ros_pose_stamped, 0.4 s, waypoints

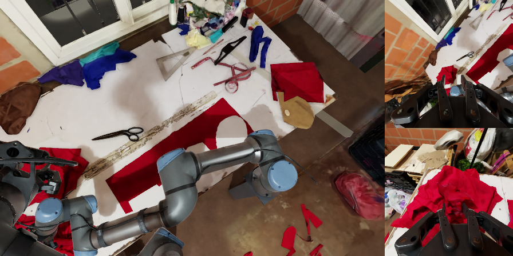R 332 626 83, -13 63 -77, 98 20 0, 46. L 373 275 622, 59 1 -81, -60 -66 -45, 45. Camera 102 30 1112, 28 -19 -94, -56 -83 0
right_pose: {position: {x: 0.3317, y: 0.6265, z: 0.0834}, orientation: {x: -0.593, y: -0.729, z: -0.214, w: 0.266}}
right_gripper: {position: 0.0461}
left_pose: {position: {x: 0.3732, y: 0.2753, z: 0.6218}, orientation: {x: -0.866, y: 0.392, z: -0.280, w: 0.133}}
left_gripper: {position: 0.0445}

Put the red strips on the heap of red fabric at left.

right_pose: {position: {x: 0.3338, y: 0.6154, z: 0.0794}, orientation: {x: -0.603, y: -0.741, z: -0.188, w: 0.230}}
right_gripper: {position: 0.0109}
left_pose: {position: {x: 0.3730, y: 0.2751, z: 0.6208}, orientation: {x: -0.866, y: 0.392, z: -0.280, w: 0.133}}
left_gripper: {position: 0.0449}
